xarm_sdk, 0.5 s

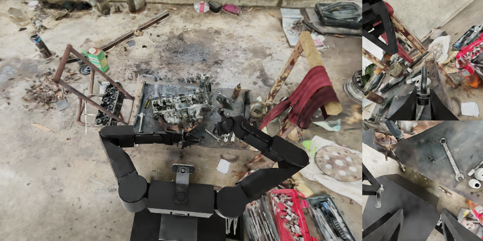R 395 -177 212, 14 37 -92, 44 -86 -27, 47. L 357 -65 158, 6 -99 -12, -75 4 -66, 16. Camera -180 -4 1205, 54 4 -84, 9 -100 1
right.set_servo_cartesian([395.2, -177.2, 212.5, -163.4, -16.0, 22.5])
right.set_gripper_position(403)
left.set_servo_cartesian([357.4, -64.8, 158.4, -100.6, -48.0, -168.6])
left.set_gripper_position(138)

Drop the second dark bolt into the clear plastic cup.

right.set_servo_cartesian([351.9, -128.8, 205.0, -160.5, -15.6, 31.8])
right.set_gripper_position(410)
left.set_servo_cartesian([364.3, -78.4, 160.2, -97.0, -47.3, -170.8])
left.set_gripper_position(0)
